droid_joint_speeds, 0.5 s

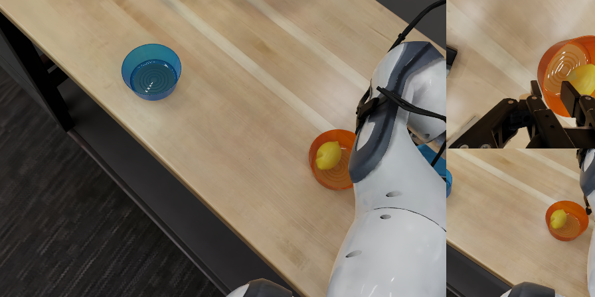R joints -9 38 13 -78 5 106 -38, 683 53 86, -17 21 -96, -58 77 27, 30. Camera 204 39 1002, 31 25 -92, 62 -78 0

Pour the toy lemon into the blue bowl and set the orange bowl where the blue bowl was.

[0.02, 0.05, 0.00, -0.12, 0.00, 0.17, 0.00, 0.69]
